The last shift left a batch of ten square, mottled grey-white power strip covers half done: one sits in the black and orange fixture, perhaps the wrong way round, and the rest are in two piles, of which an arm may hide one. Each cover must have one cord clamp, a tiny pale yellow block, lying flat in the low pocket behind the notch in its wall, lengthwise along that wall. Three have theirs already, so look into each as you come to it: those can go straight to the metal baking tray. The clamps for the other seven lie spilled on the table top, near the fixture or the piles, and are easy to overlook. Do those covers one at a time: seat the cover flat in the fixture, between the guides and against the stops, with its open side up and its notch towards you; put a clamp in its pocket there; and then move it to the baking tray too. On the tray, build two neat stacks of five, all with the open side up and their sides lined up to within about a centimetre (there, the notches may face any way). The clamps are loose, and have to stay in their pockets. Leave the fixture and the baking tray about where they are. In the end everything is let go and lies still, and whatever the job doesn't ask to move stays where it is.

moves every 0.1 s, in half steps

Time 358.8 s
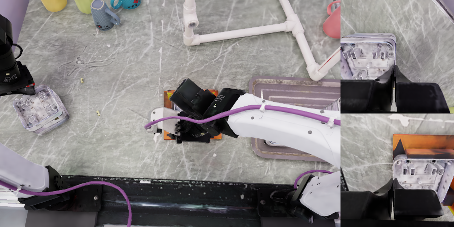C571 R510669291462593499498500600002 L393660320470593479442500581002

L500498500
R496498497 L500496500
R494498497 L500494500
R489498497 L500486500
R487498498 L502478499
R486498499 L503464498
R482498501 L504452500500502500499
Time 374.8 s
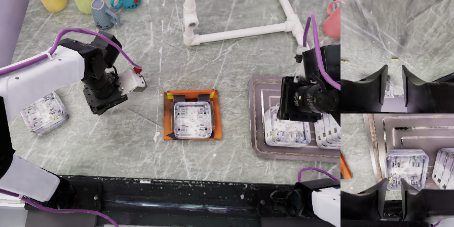C571 R572652303503593538600501492030 L446668313499600502544502410031

L487516493492502507500
L489514492492502507500
L490508494496500505500
L494502497
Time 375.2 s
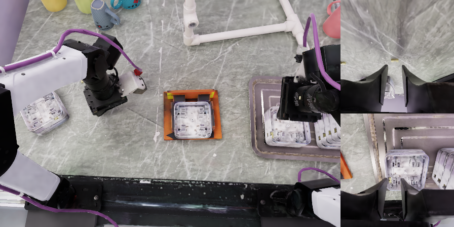C571 R572652303503593538600501492030 L444670312496600499543501410031

L496500497
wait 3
L500502500
L500506500
L500514500
L500520500
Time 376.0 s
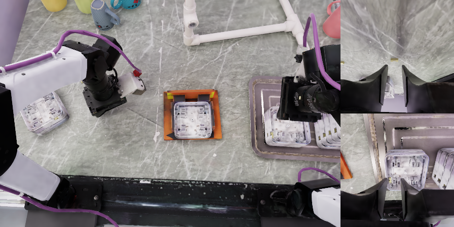C571 R572652303503593538600501492030 L444671311496600498543500410031

L501524502
L501526506
L502520508
L502516508
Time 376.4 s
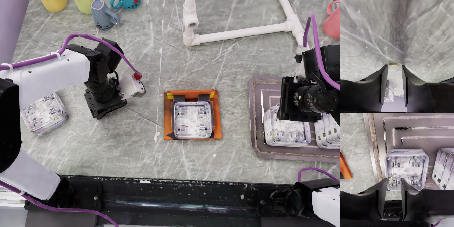C571 R572652303503593538600501492030 L444674311495600497543500410031

L504508507
L503504505
L502504503
L502504503
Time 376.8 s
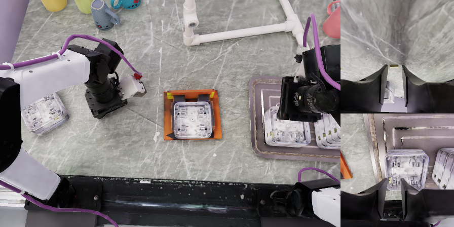C571 R572652303503593538600501492030 L444675312496600498543500410031

L501504502
hold
hold
hold
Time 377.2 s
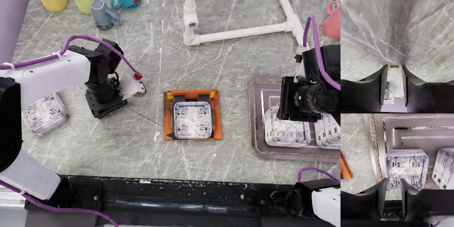C571 R572652303503593538600501492030 L444675312496600499543500410031

hold
L500500500500498500479
L500500500500498500479
L500500500500498500485
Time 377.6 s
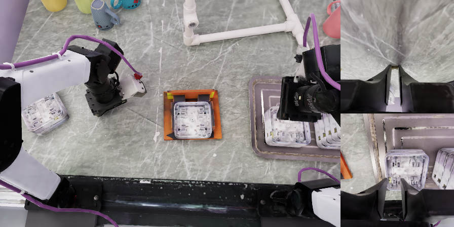C571 R572652303503593538600501492030 L444675312496600499543501410016

L502500499500498500495
L502498499500500500495
L502498499500500500494
L502498499500500500504
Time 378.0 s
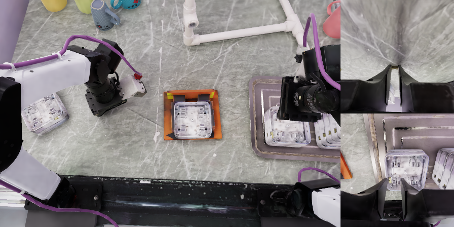C571 R572652303503593538600501492030 L444675312496600499543501410016

hold
L500494500
L500490500
L506476499
L509460500
L534442495502488499500
L557426496503478498500
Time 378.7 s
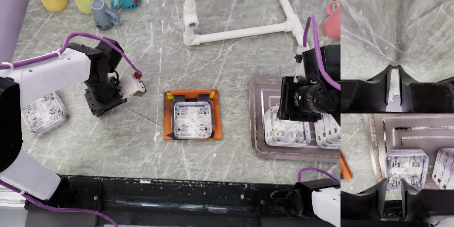C571 R572652303503593538600501492030 L445672311495600497545500411016

L602422486503458498500
L634426473503440496500
L659436461499422498500
L670450451495410498500
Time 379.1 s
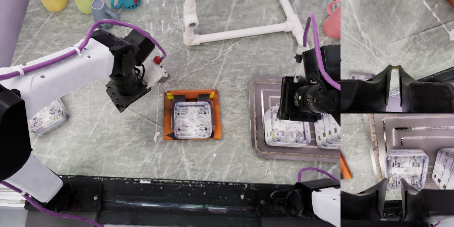C571 R572652303503593538600501492030 L466662311497600502563503423016

L676462446490402499500
L676462443490398499500
L678466446490396499500
L678472449491394500500
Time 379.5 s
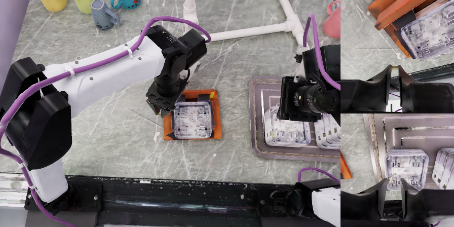C571 R572652303503593538600501492030 L495658306500600499589500455016

L659488453491402500500
L639502454492410502500
L596516463493430504500
L569522473495446503500
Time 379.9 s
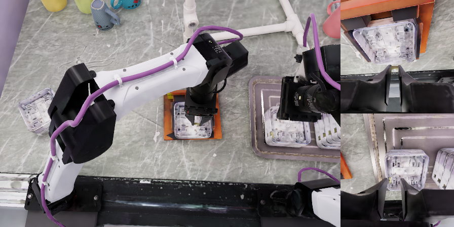C571 R572652303503593538600501492030 L516660300500600497600499491016

L537524484495466503500
L522522490497478499500
L515514498499488498500
L513510499500494496500
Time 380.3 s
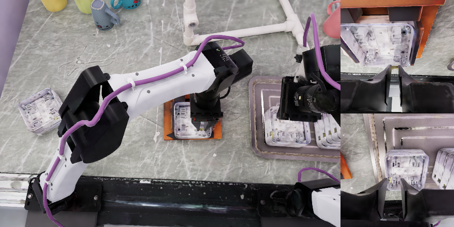C571 R572652303503593538600501492030 L518664299499600495600501501016

L511508499
L507508496
L505506497
L504504495
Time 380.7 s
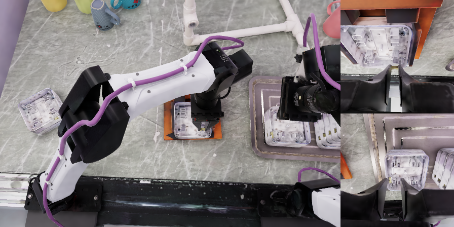C571 R572652303503593538600501492030 L519665299500600495600500502016

L504504495
L503504496
L503504496
L503504496
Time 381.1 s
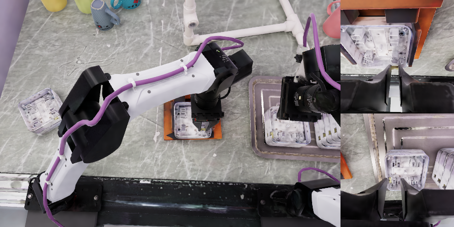C571 R572652303503593538600501492030 L519665299500600495600500503016

hold
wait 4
L500500500
L498502501
L498508501
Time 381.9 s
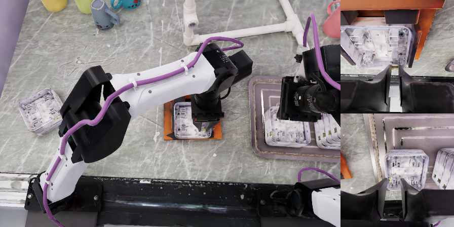C571 R572652303503593538600501492030 L519666299500600494600500503016

L497514499
L500514496
L502514492503502501500
L507510492
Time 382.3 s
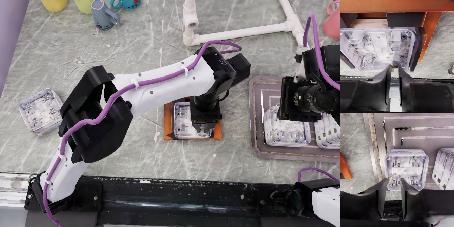C571 R572652303503593538600501492030 L519668298499600494600501503016

L507508492
L507506492
L503506494
hold
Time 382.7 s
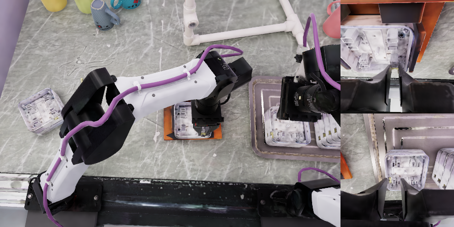C571 R572652303503593538600501492030 L520669297500600494600500503016

hold
hold
hold
hold
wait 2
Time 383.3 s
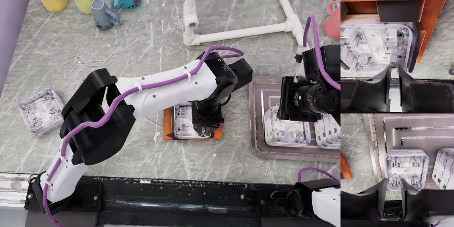C571 R572652303503593538600501492030 L520669296500600494600500502016

L497498504
hold
hold
hold
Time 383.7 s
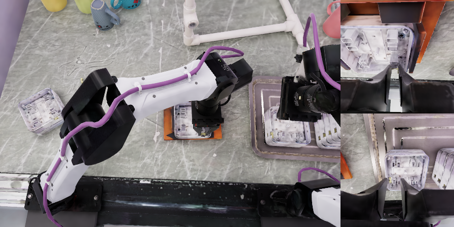C571 R572652303503593538600501492030 L519669297499600495600501502016

hold
L500498500499500498514
L500498500499500498505
hold
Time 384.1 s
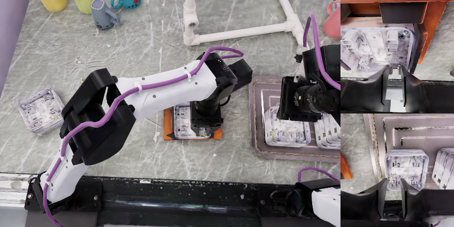C571 R572652303503593538600501492030 L519670296499600495600501502024

L503496501499500498495
L504496500
L503496498
L503496498
L504496500
L503496501
L503494505
L501492511
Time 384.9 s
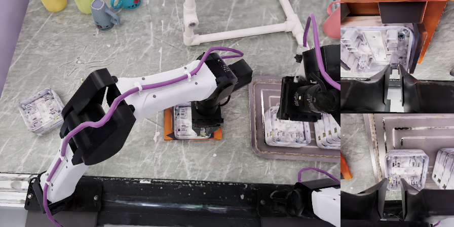C571 R572652303503593538600501492030 L519669296499600495600501502021

L503482514
L500474516
L492458518
L481450520
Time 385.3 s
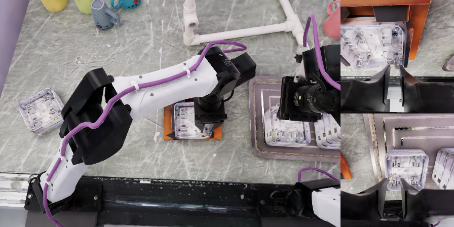C571 R572652303503593538600501492030 L522665299502600496600498502021

R487500498498490501500 L452442517500506504500
R475498496498482501500 L429434512503514505500
R449496492498462501500 L387430506509526504500
R429494487497444499500 L355422503515536503500
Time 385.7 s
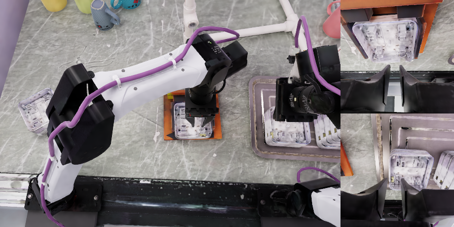C571 R567652302499592538600500502030 L512658299500600496600499497021

R405490482499426498500 L327434505523544501500
R392490478497412499500 L322450517529550498500
R384494473497406499500 L319478521529554495500
R381500472495402498500 L322494526531558494500
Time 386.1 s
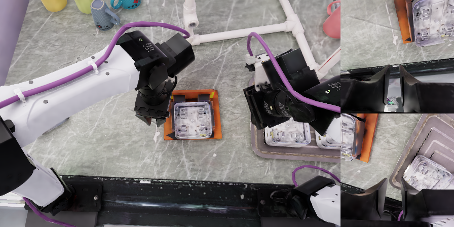C571 R551650299484592535590500544030 L483649298502600504597499478021

R381508472496400497500 L325508527531560494500
R378510474497400499500 L325510527533562493500
R377518477498398501500 L327512526532564491500
R375524478499398503500 L327512523529568491500
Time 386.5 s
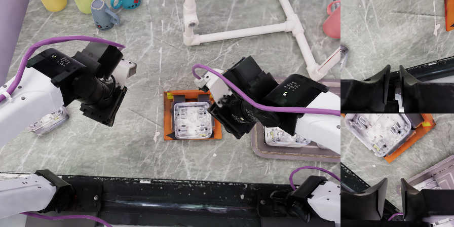C571 R533652295471593521558500581030 L453650299508598515591499458021

R376530480499400503500 L330512519526572490500
R380532478499402503500 L334514515525576491500
R398532481500416504500 L346520511522576490500
R415530483500428504500 L357524506519578489500
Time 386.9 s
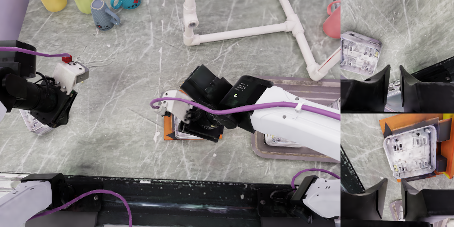C571 R516657292466594506517500599030 L424651300516596524581501441021

R446526489500450504500 L393530500514574488500
R464520493498466505500 L423534497509566488500
R479512496498480505500 L467528502509554488500
R485508494497486504500 L490520508510540490500
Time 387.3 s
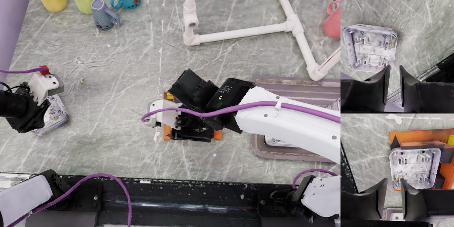C571 R511659292464593502502498600030 L410656299524595521565500424021

R492506493497490502500 L505510509510526492500
R492508490494492501500 L508506507506516494500
R494508490494494501500 L508506502503508494500
R494508490494496501500 L509506500501506493500
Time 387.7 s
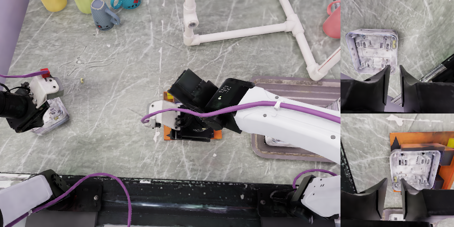C571 R511660292464593501500499600030 L410656300526594522559502419021

R495506491494496501500 L509506500501504493500
R495502496 L509506500501502493500
L508506498499500494500
L505506497
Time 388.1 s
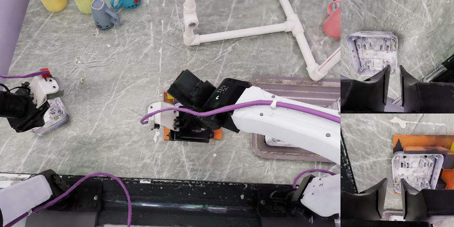C571 R510660291463593499498501600030 L410657300528593522558502419021

L505506497
L503504496
hold
hold
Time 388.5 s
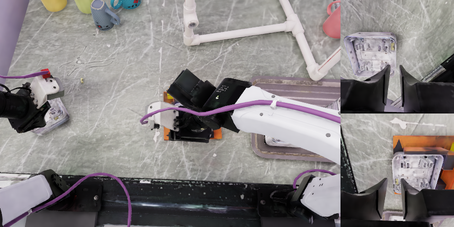C571 R510660291463593498498501600030 L411657300529593522558501419021

hold
R504500500
R504500500
R504500500
R506504499 L500504500500502500509
R505506497 L499508498500502500509
R508514498 L497516499500504500507
R511522499 L497520502501506502500
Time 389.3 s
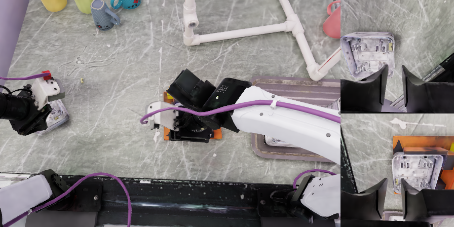C571 R510660291463593498498501600030 L411659299530593520558499418030

R511534499500500500500 L494528506504506503500
R509544495 L495532507505506504500
R512552493 L493532508505506504500
R510550494 L492528511505504504500
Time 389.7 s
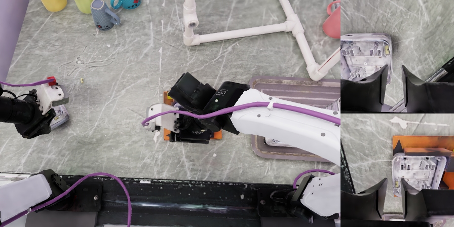C571 R510664291463593499497500600030 L412664298531593519556498417030

R507542496 L492520514505504504500
R507534496 L492514514505502504500
R507528496 L492506511505502504500
R510524494 L494502510505502504500
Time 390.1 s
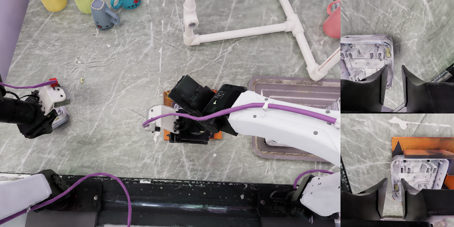C571 R509666291462592499497500600030 L411666299531593520556499417030

R511524491 L495500507
R513522490 L495500507
R513522490 L497500506
R511518491 L496500505
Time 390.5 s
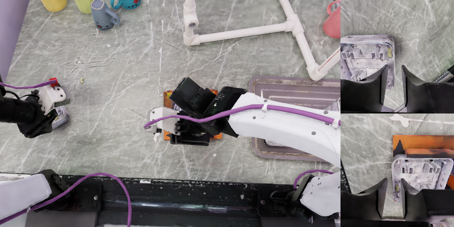C571 R510668290463593499497501600030 L411666300530593521556500417030

R505510497
R500504500
hold
hold
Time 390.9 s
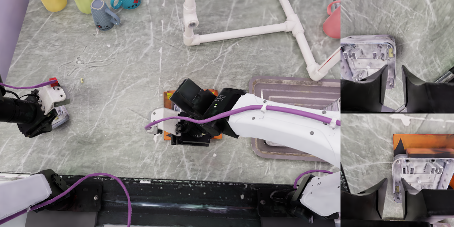C571 R511668290463593499497500600030 L411666300530593521555501417030

hold
hold
R502500499500500500470 L499500498500500500471
R502500499500500500470 L499500498500500500471
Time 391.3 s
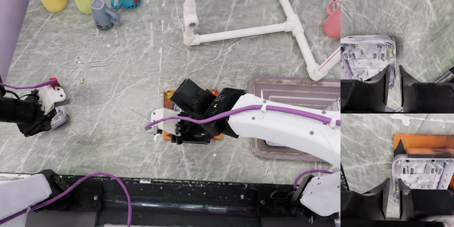C571 R511668290463593498497501600011 L411666300530593521555501417011

R502500499500500500482 L500500500500500500481
hold
R497500499
R494500497
R489500497
R486500499
R484500500
R479500500
R479498500
R479496500501502497499
R478490498 L500498500
R477484497500502496499 L500496500
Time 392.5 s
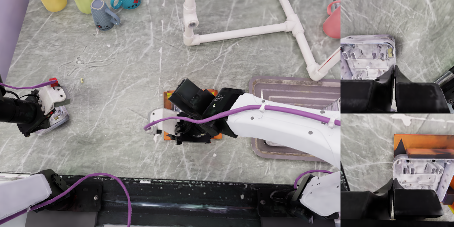C571 R511668290464593498497501600002 L411666300530593521555501417003

R476472495500502496499 L500488500
R477460492 L500480500
R477446492 L503466501
R477432492 L505452502501502502499
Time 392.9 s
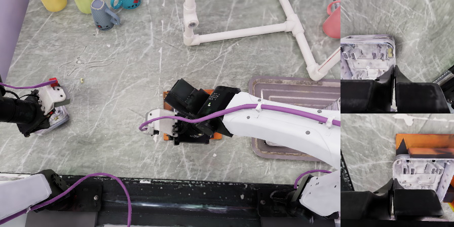C571 R510667289468595497498502600002 L411665300530593520555501417003

R482422496504504503499 L529440502501508502499
R485412497506506506499 L548434501501512502499
R506408503507522508499 L596440495499520498499
R525406509507536508499 L627446489498522497499
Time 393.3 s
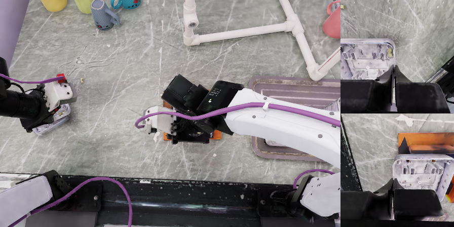C571 R510660288467595497500503600002 L419658301530593519545504411003

R558414513506560506499 L655462487495526496499
R584428515505578504499 L666476485495526496499
R608444517503592501499 L669502486494522497499
R622460510501600497499 L665520493496518497499
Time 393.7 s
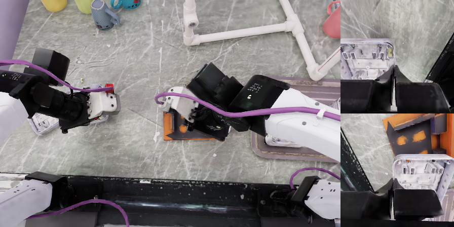C571 R521650290464593510533502594002 L447656297535593508521501402003

R624468509501604497499 L649536504499512498499
R622474510501606497499 L634548510501510497499
R624482509501606497499 L601544517504502495499
R625488510503606496499 L579538522506500494499
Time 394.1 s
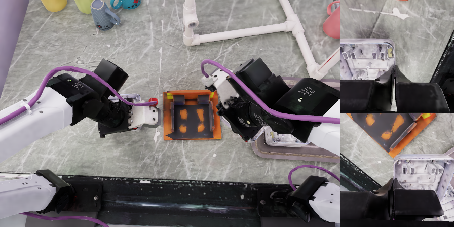C571 R538647292472593525574503568002 L466664294534594500508497400003

R624498509503606496499 L548528524508494493499
R621502508503606496499 L528524521509494495499
R612506508503600496499 L516520516507494496499
R605508508504592495499 L512520514507496496499
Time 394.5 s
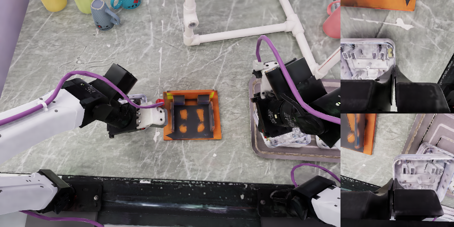C571 R555649293487593535597504524002 L469668296535594502510499400003

R584512506503574494499 L511518512505496497499
R566514504503560494499 L510518510505498497499
R543512503503540494499 L510512510
R527510503506526494499 L510508510
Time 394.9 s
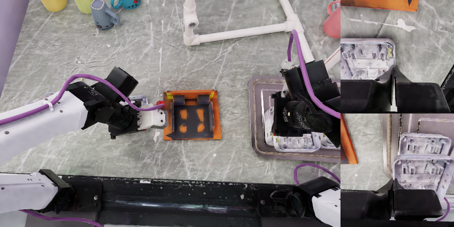C571 R563652293498594534600503498002 L469671296535594503510499401003

R517502506509516495499 L510504510
R513494511509510495499 L509500509
R512488514511508496499 L508500507
R511488515510508494499 L508500507
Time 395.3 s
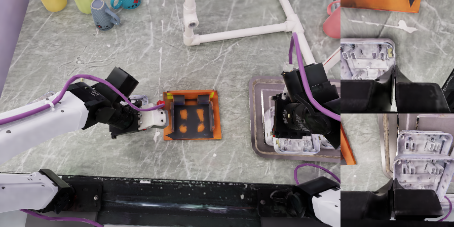C571 R564653292499594534600503496002 L470671297535593504510500401003

R510488513510508494499 L507500505
R511488512509508495499 L507500505
R510490510509508495499 L505498504
R508490510505504497499
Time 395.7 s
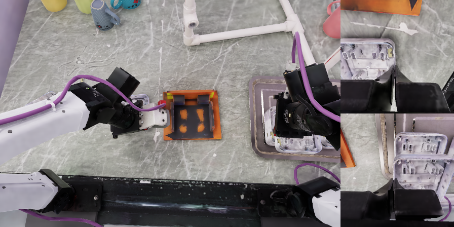C571 R565653293501593537600501493002 L471671297536593505511501401003

R502494508
R500496504
R497496504
R497496504
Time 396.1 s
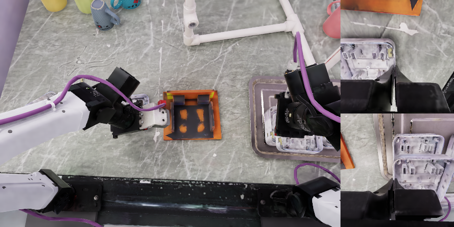C571 R565652294502593537600500492002 L471671297536593505511501401003

R497496504
R497496504
R497496504
R497496504
R497496504
R497496502
hold
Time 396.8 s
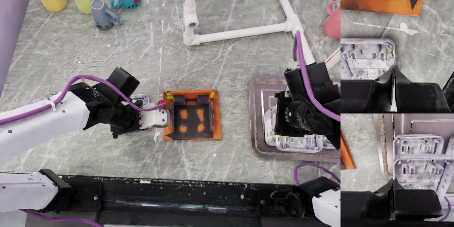C571 R565652294502593538600501492002 L471671297536593505511501401003

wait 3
R500502504
R500504509
R500506521
R499508531
